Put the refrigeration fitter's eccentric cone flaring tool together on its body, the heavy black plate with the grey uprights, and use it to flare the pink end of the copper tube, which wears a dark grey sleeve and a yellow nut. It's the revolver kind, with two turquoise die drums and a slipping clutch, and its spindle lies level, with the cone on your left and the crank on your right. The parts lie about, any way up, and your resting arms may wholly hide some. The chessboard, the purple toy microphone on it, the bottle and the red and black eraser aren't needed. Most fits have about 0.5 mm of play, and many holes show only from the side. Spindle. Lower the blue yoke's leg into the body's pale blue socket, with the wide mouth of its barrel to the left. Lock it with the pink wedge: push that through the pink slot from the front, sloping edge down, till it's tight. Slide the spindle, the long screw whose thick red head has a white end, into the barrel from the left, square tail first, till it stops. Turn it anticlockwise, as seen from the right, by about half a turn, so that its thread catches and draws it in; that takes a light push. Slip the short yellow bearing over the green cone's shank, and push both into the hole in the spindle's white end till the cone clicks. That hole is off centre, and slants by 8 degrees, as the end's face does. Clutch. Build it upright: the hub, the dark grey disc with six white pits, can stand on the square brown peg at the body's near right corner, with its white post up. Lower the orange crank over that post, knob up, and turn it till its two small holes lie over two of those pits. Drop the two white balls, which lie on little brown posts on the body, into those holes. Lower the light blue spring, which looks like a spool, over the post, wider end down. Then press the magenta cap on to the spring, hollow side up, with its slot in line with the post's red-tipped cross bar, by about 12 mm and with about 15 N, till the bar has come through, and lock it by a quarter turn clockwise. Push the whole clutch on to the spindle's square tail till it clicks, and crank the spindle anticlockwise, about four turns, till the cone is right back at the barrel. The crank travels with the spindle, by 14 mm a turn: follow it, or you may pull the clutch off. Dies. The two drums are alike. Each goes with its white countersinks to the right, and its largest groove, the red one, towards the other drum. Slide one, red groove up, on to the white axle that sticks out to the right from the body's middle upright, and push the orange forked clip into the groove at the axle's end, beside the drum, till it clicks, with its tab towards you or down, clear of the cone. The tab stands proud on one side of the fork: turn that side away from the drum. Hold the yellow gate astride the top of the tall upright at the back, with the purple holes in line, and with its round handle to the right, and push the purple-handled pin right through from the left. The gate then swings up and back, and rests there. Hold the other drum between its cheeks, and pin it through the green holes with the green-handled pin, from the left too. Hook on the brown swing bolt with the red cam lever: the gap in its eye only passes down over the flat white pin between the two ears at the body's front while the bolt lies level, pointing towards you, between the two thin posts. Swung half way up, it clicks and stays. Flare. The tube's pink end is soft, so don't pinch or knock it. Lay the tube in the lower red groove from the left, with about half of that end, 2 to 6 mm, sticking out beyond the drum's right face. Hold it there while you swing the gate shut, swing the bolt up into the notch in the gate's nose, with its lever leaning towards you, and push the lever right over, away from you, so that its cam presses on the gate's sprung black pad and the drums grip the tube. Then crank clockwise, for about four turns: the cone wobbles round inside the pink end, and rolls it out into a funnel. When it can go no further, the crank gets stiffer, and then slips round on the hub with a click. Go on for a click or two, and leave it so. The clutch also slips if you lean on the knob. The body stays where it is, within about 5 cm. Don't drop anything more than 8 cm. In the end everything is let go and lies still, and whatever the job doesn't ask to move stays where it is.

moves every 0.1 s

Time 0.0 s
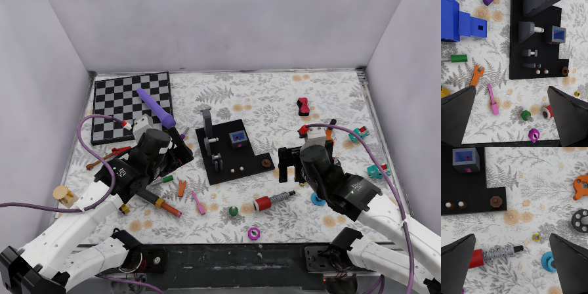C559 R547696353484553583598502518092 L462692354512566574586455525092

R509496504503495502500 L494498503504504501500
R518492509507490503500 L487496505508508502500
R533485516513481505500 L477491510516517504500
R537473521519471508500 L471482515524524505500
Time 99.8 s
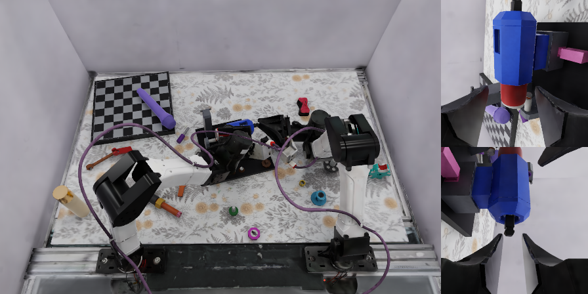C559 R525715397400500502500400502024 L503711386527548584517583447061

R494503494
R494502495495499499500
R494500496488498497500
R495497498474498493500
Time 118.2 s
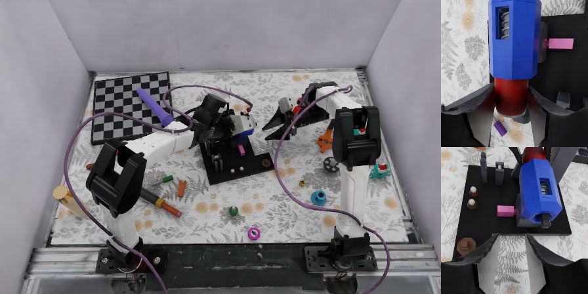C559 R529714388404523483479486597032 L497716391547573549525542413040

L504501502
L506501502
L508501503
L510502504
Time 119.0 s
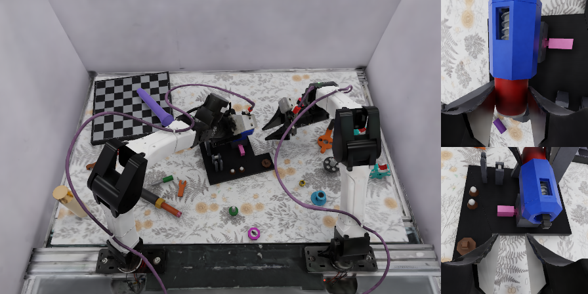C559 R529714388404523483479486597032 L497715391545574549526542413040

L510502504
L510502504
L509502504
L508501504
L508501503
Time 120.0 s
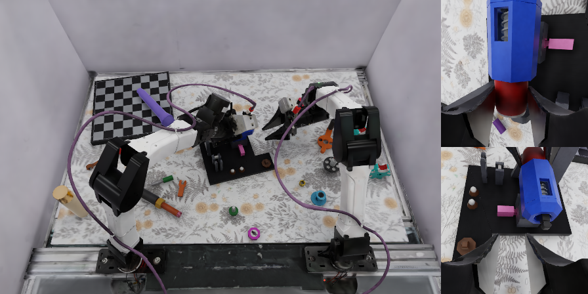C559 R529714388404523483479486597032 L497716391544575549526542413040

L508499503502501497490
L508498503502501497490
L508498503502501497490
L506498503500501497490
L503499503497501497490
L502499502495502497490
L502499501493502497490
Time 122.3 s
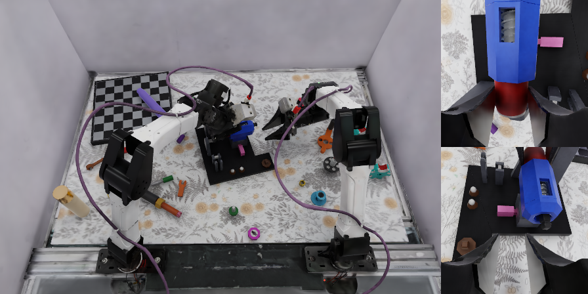C559 R529714388404523483479486597032 L497716392546583531527521406040

L507498501499502494490
L507498501499502494490
L507498501499502494490
L507498501499502494490
L507498501499502494490
L507498501499502494490
L507498501499502494490
L505500499499502497490
L504501497500502499490
L503501498
L503501497501501500490
L503501498
L504501498
L505501498502501500490
L506501498
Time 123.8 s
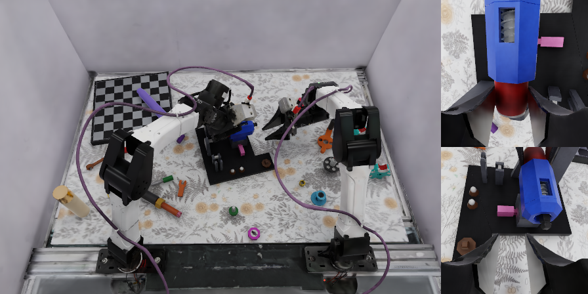C559 R529714388404523483479486597032 L497716392545583532527522406040

L507500499503501500490
L508500499503502499490
L509499500504502498490
L511498500504503497490
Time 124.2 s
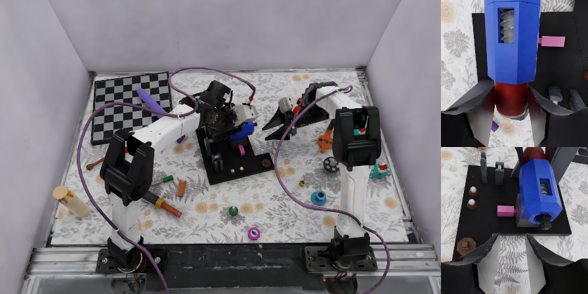C559 R529714388404523483479486597032 L497716392544584533527523406040

L511498500504503496490
L511498500503503496490
L511498500503503496490
L511498500503503496490
L511498500503503496490
L511498500503503496490
L511498500503503496490
L511498500503503496490
L511498500503503496490
L511498500503503496490
L511498500503503496490
L511498500503503496490
L511498500503503496490
L510499500504503497490
L509500500505502499490
L509500500509502500490
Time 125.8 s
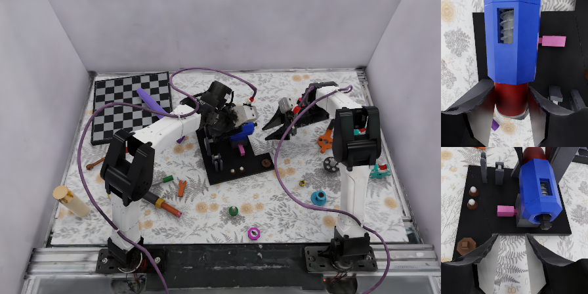C559 R529714388404523483479486597032 L497716392542584534526525407040

L509500500513502501490
L509500501517502501490
L509496501520503501490
L509496501522503501490
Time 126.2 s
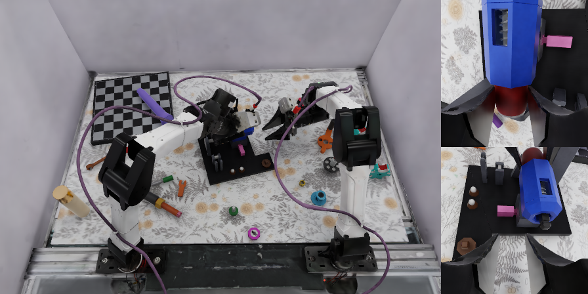C559 R529714388404523483479486597032 L497717391537582543527535410040

L508497501522504501490
L507497502522503501490
L507497502522503501490
L507497502522503501490
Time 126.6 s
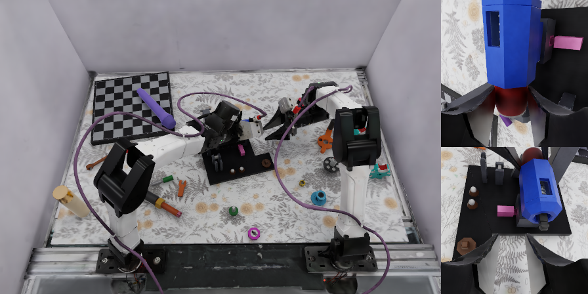C559 R529714388404523483479486597032 L498717391533573560522556420040

L507497502522503501490
L507497502522504501490
L507497501521504501490
L507497501521504501490
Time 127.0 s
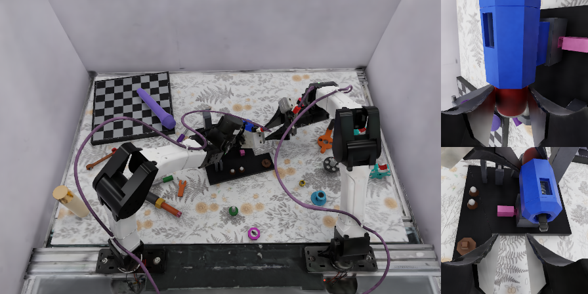C559 R529714388404523483479486597032 L498717392528562573518571432040

L506498501521504500490
L506498501521504500490
L506498501520504500490
L506498501520503501490
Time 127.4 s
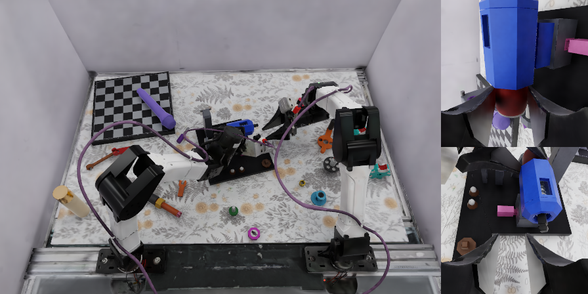C559 R529714388404523483479486597032 L499717392527549583514583447040

L505498501519503501490
L503499501516503501490
L502499500513503500490
L502499500508504500490
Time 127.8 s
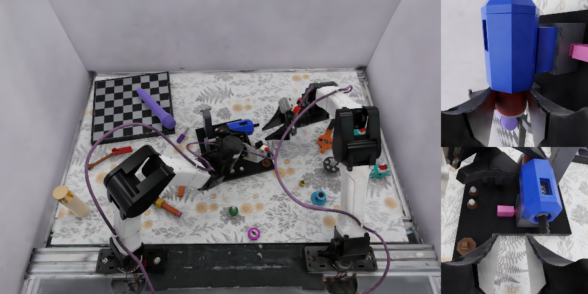C559 R529714388404523483479486597032 L499717392526537589511591459040

L502499500505504499490
L502499500503504498490
L502499500502504498490
L502500500502504498490
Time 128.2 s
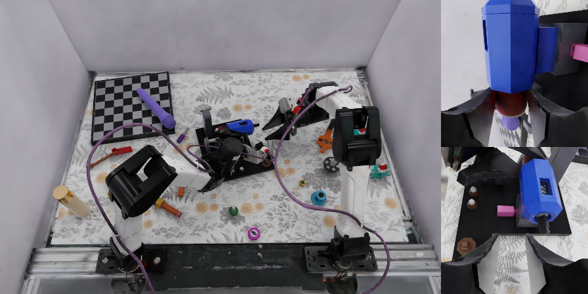C559 R529714388404523483479486597032 L499717392526535590510592461040

L502500500501504498490
L502499500501504498490
L501499500501502499490
L500499501500500500490
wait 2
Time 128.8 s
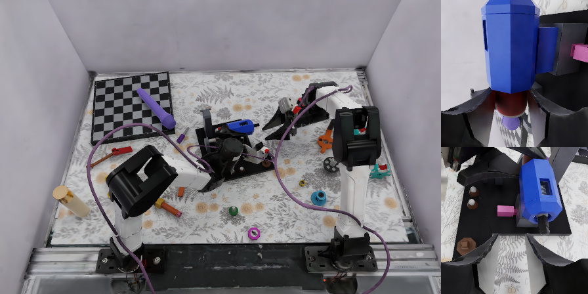C559 R529714388404523483479486597032 L499717392525535590510592462040

hold
hold
L500499501500500499514
L500499501500500499513
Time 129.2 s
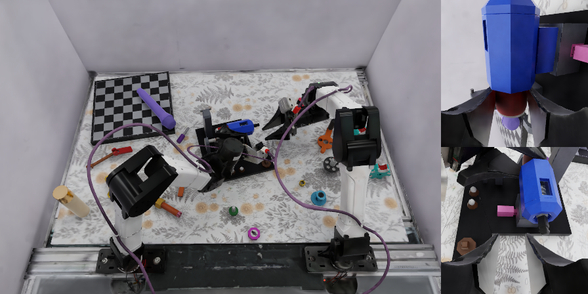C559 R529714388404523483479486597032 L499716392525534591511592462046

L500499501500500499511
L498503499
L499504499
L499504499
L497503499496502499500
L495503499495503498500
L494502498490506495500
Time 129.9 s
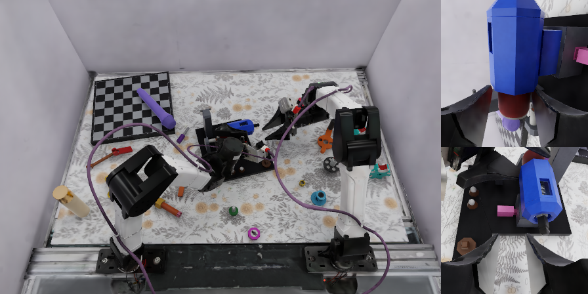C559 R529714388404523483479486597032 L500716392527534590512592462052

L494501496485509493500
L493500495479507492500
L493499494476504493500
L492499494473501494500
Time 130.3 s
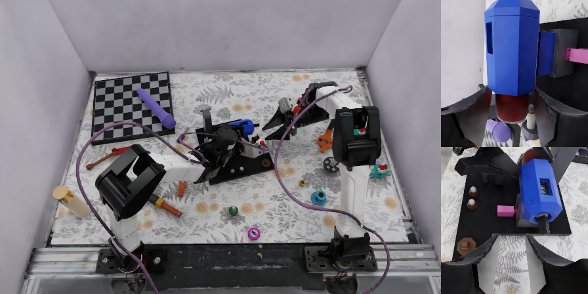C559 R529714388404523483479486597032 L500717393536547581516582445052

L492499493472500495500
L492498492472499494500
L491496492472499494500
L491495492473499494500
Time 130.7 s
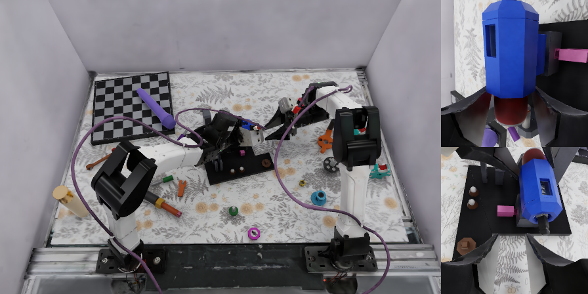C559 R529714388404523483479486597032 L501717393542564565520563425053

L489496493473498495500
L489497494473498496500
L488499496473497497500
L488500497474498497500
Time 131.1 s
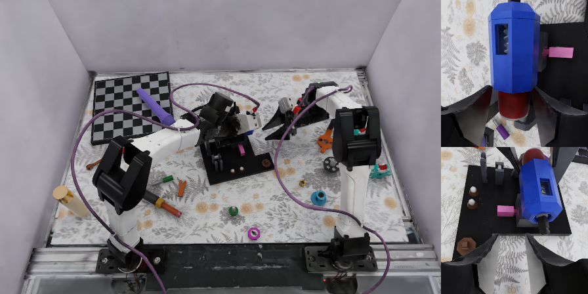C559 R529714388404523483479486597032 L500715392546574549523543413053

L489504495475498497500
L491508493479499498500
L491508493483499499500
L491508493488499501500
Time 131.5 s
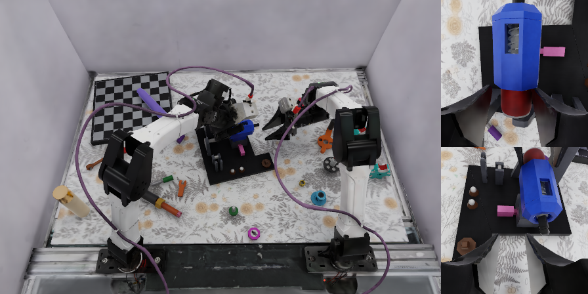C559 R529714388404523483479486597032 L500714393550580534526523406052

L491508493491499502500
L491509493494499503500
L491509493495499504500
L491510493495499504473
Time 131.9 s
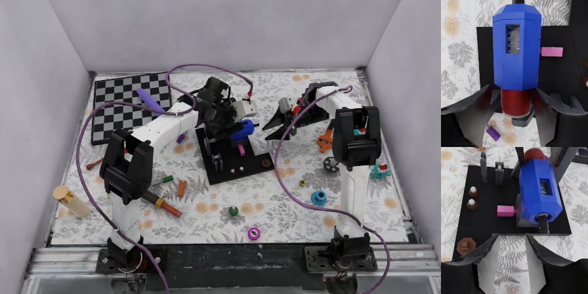C559 R529714388404523483479486597032 L500714393551580531526520406049

L491510493495499504473
L490509496497499504481
L490508498498498505487
L490508498498498505487
L490507498498499504487
L493507498503499505490
L497506497508500505490
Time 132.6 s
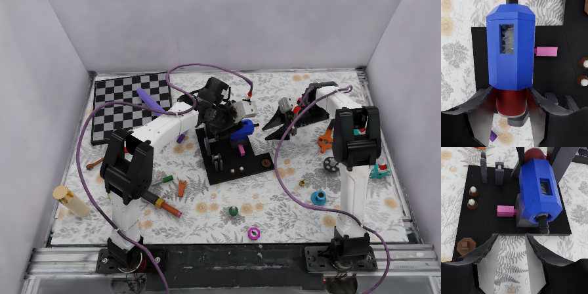C559 R529714388404523483479486597032 L500714392552580529526518405039

L497506496508500505490
L497505497515500506490
L497505499521499508490
L497505499526499509490
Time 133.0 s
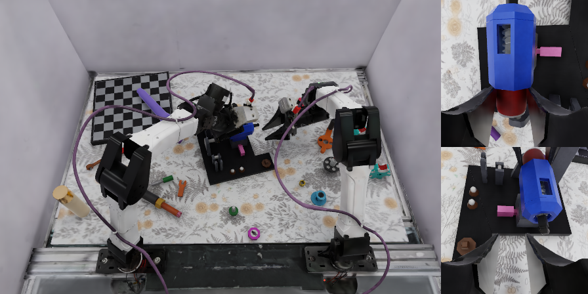C559 R529714388404523483479486597032 L500714391549577539525531408039

L497504500529499510490
L497504500529499509490
L497504501530498509490
L497503501530498509490
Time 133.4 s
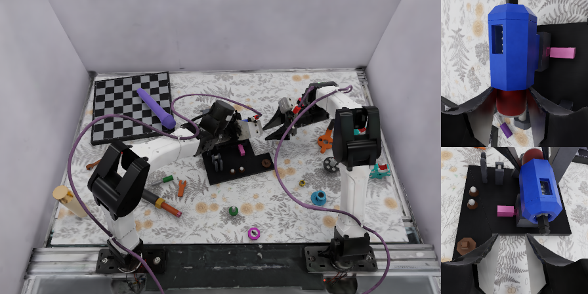C559 R529714388404523483479486597032 L501715391544567559522556420039

L497503502530498509490
L497503502530498508490
L498502502530499508490
L499502502529499507490
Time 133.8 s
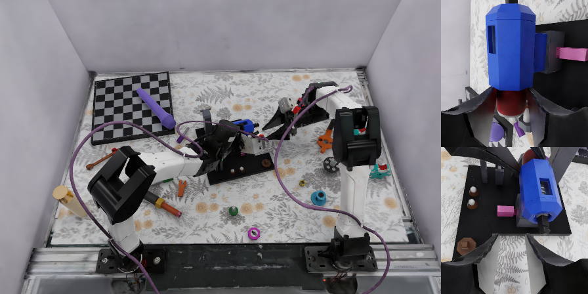C559 R529714388404523483479486597032 L501715390539552576517577439039

L500501502528500507490
L500501502524500505490
L500500502519500504490
L500500502513500502490
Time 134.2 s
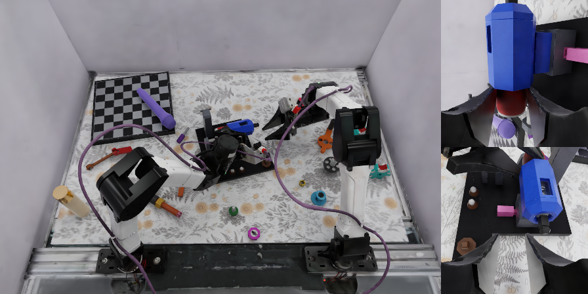C559 R529714388404523483479486597032 L501716390535538586512589456039

L500500502508501501490
L500500502505501499490
L500500502504501499490
L500500502504501499490
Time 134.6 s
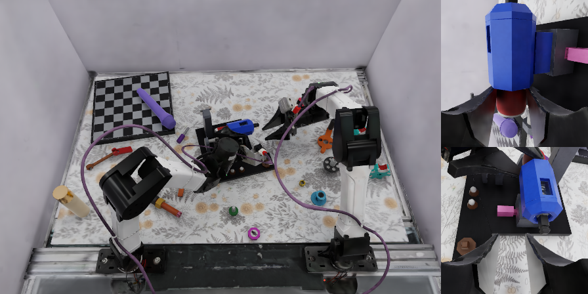C559 R529714388404523483479486597032 L501716390534536587511590459039

L500500502503501499490
L500500502503502499490
L500500502503502499490
L500500502503502499490
L500500502503502499490
L500500502503501499490
L500500502503502499490
L500500502503502499490
L502500502502502499490
L504499501
L505499501
L507499501501502498490
L508499501
L510498501
L510498501
L510498501
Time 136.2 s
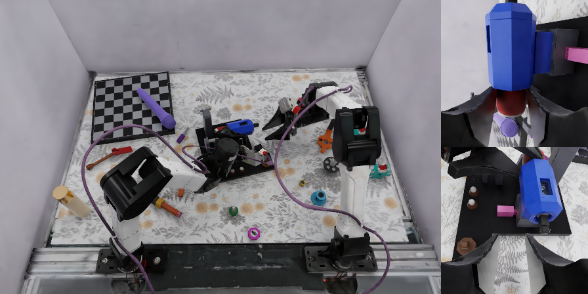C559 R529714388404523483479486597032 L501716390534535587511591459039

L510498501
L510498501500503498490
L510498501500503498490
L510498501500503498490
L510498501500503498490
L510498501500503498490
L510498501500503498490
L510498501500503498490
L510498501500503498490
L510498501500503498490
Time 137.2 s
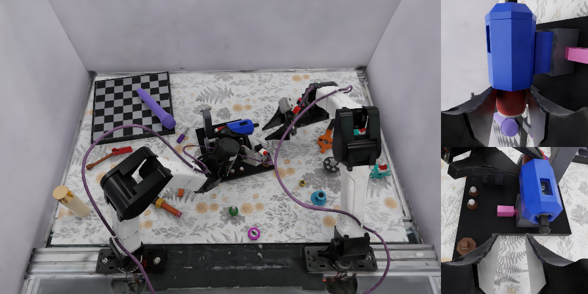C559 R529714388404523483479486597032 L501716390533535587511591459039

L510498501500503498490
L508498501498502497490
L507498502496502497490
L507497502491502495490
L507497502486503494490
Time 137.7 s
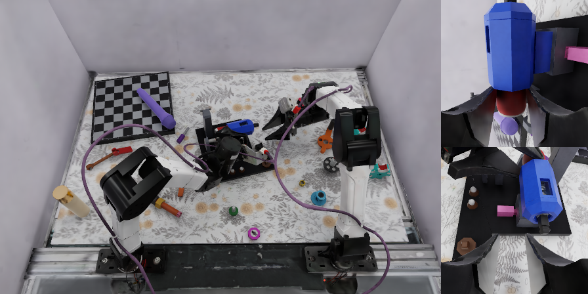C559 R529714388404523483479486597032 L501716390532538587510589457039

L507497502481503492490
L508497501478504490490
L508497501477505488490
L508496501477505488490
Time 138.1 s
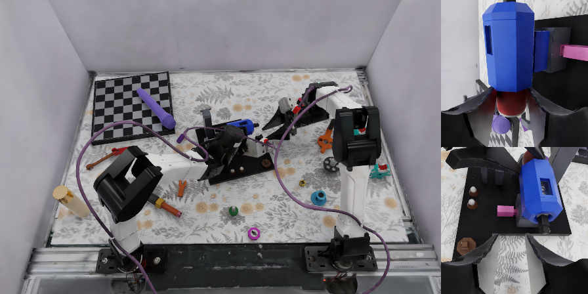C559 R529714388404523483479486597032 L501715391532553579514579441039

L508496500477505487490
L508497500477504487490
L509497500477504487490
L509497500478503488490
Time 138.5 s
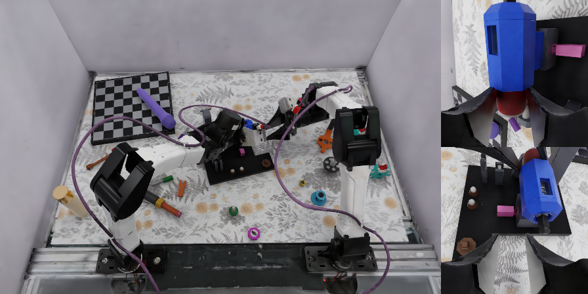C559 R529714388404523483479485597032 L501715391537567564518563424039

L509497500478502488490
L509497500479502489490
L509497500480502489490
L509497500481501489490
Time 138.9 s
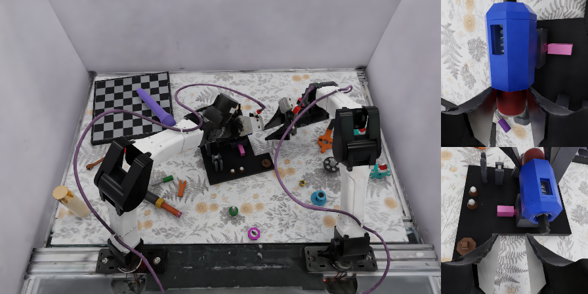C559 R529714388404523483479485597032 L500715391541577549522544413039

L509497500484501490490
L509497500488501491490
L509497500493501493490
L509497500496501494490
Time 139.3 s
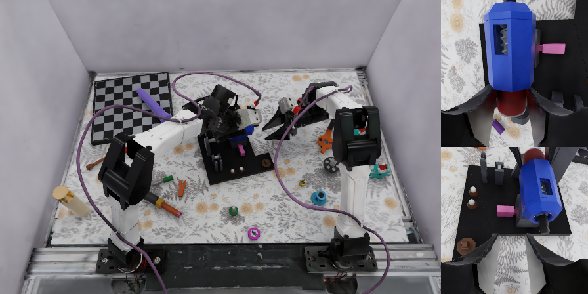C559 R529714388404523483479485597032 L500715391544581540523532408039

L509497500498501494490
L509497500499500494490
L509497500499500494490
L509497500499500495490
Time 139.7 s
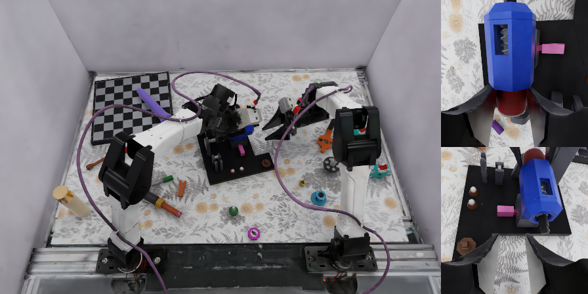C559 R529714388404523483479485597032 L500715392544581539524531408039

L509497500499501495490
L509497500500501496490
L508497500500501496490
L508498500501501497490
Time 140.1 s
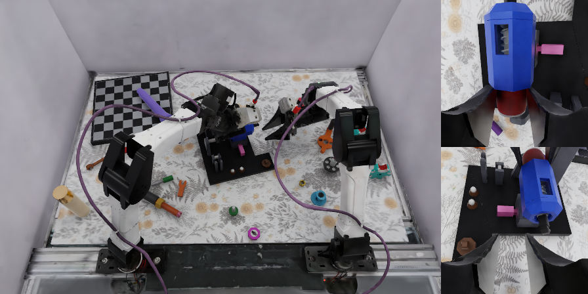C559 R529714388404523483479485597032 L500715391545581538524530408039

L507498501501501497490
L506498501
L505498502
L505498502
L505498502
L505498502
L505498502
L505498502
L505498502
L505498502
L505498502
L508497500504502499490
L510496499506503500490
L510497499512503501490
L510497498518503503490
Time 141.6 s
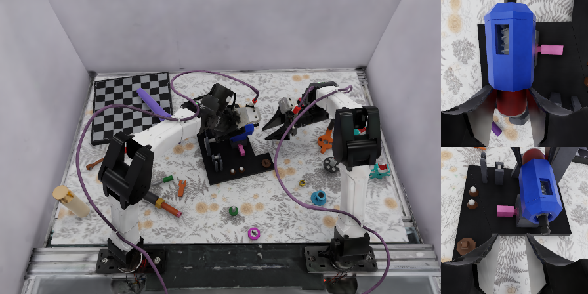C559 R529714388404523483479485597032 L500715391546580539525531408039

L510498498524502504490
L509498499528502506490
L509498500529502506490
L508498500529502507490
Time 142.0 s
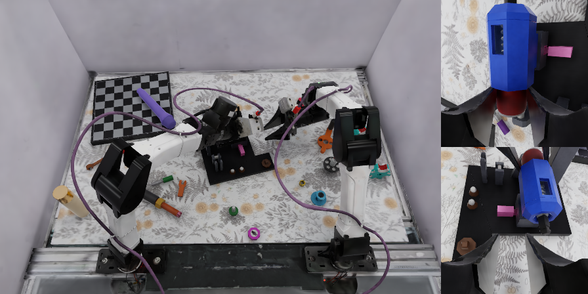C559 R529714388404523483479485597032 L501715391542572556523551417039

L508498500528502507490
L508498500528502507490
L507498500528502507490
L507499500528502507490
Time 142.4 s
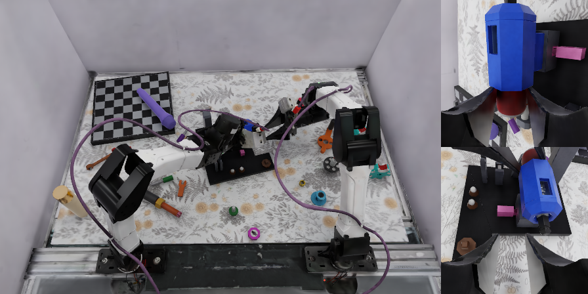C559 R529714388404523483479485597032 L501715390537560571519570431039

L507499500528502507490
L507499501528502507490
L507499501527502507490
L507499501526502506490
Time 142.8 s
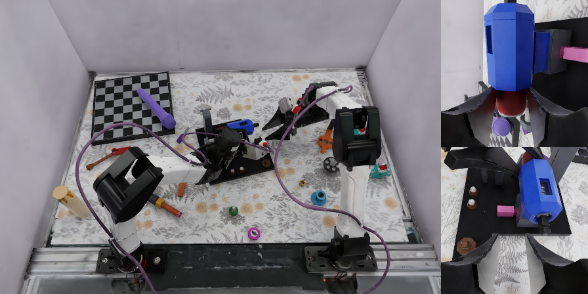C559 R529714388404523483479485597032 L501715390533544583514585449039

L507499501522502505490
L508498501519503504490
L508498501513503502490
L508498501508504501490
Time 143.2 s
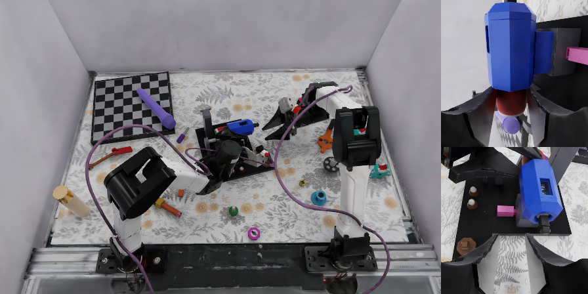C559 R529714388404523483479485597032 L501716390531533589510592462039

L508497501505504500490
L508498500503504499490
L508498500503504499490
L508498500503504499490
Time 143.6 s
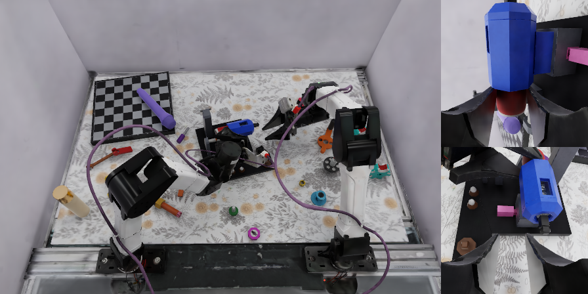C559 R529714388404523483479485597032 L501716390530532590510593464039

L508498500502504500490
L508498500502504499490
L508498500502504499490
L508498500502504499490
L508498500502504499490
L508498500502504499490
L508498500502504500490
L506498501502503499490
L504498501501502500490
L501499501501501500490
L499499501500499500490
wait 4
L500499501500500500516
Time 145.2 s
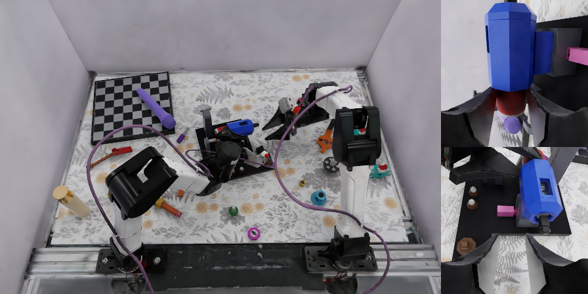C559 R529714388404523483479485597032 L501716390530531590510593464040

L500499501500500500516
L500500500500500500514
L497501500
L497501500
L496501500
L495502501498499502500
L493502503496499501500
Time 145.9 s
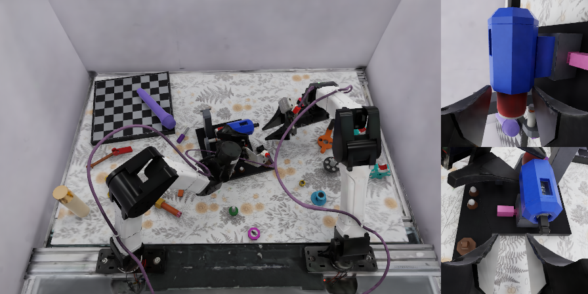C559 R529714388404523483479485597032 L502715390532531590512593464053

L490503504492500499500
L489504505489501498500
L485504505487500498500
L483505504485500499500
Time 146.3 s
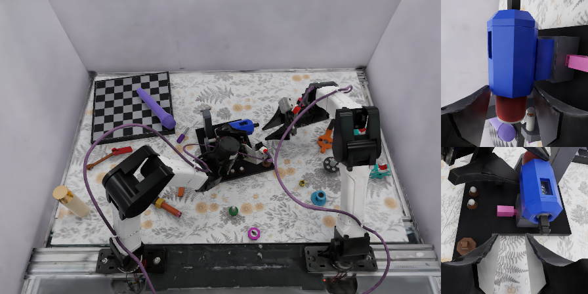C559 R529714388404523483479485597032 L502716392536536586515589457055

L481506505483499499500
L480506504484499500500
L480506502482498500500
L481504499480497500500
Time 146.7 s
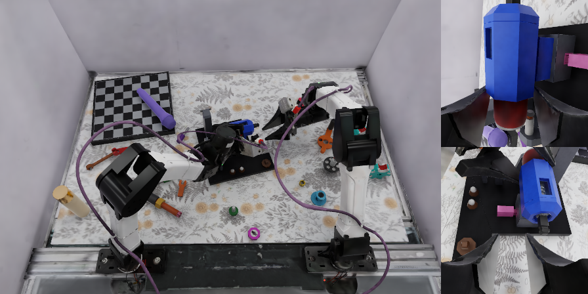C559 R529714388404523483479485597032 L501718394540545580517582445055

L484501496478497500500
L486499493477498499500
L487498490477498498500
L487498489477499498500
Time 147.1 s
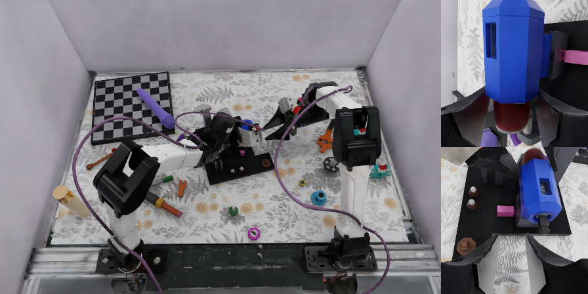C559 R529714388404523483479485597032 L500719395541559570521568430055

L487497489477499498500
L488497490477499498500
L488497492477499498500
L488499494478498498500
